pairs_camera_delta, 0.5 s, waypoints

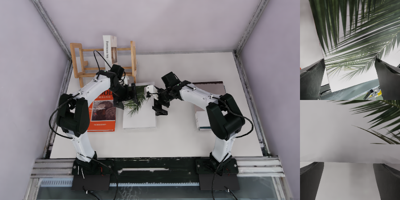R 36 33 986, -67 37 64, -2 -87 49, 81. L -109 25 987, 42 41 81, 90 -28 -32, 81. Camera 965, -4 -48 -88

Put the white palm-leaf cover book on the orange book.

R: position x=-125 y=-6 z=-1 rotation rx=-0.6 ry=-3.6 rz=+0.0 | L: position x=-108 y=-2 z=-14 rotation rx=-0.4 ry=+4.6 rz=-0.2 grip=-1
